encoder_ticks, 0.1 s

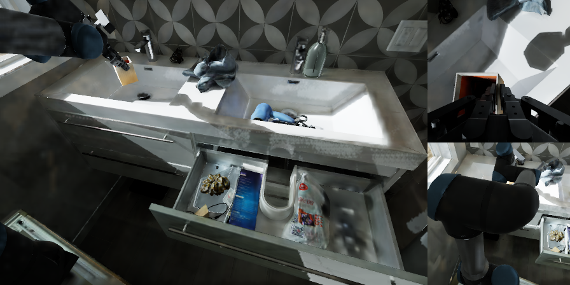R joints -184 -81 107 -145 -98 38, 629 57 150, 47 -17 -87, -64 -74 -20, 7. Camera 18 -502 480, 66 25 -71, 29 -95 -6
-45,1124,3265,400,934,2481,7

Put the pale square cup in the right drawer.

-178,1036,3364,385,947,2459,7
